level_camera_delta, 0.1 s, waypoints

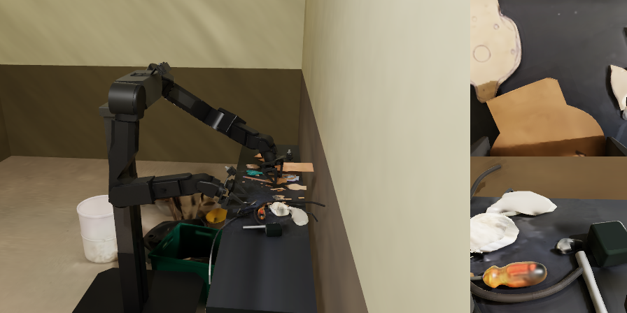R 33 713 1472, 92 38 -10, -10 -3 -99, 99. L 187 747 1762, 32 94 -13, -39 0 -92, 73. Camera 803, 0 34 94, 100 0 0

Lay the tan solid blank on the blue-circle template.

L543505517500504501494
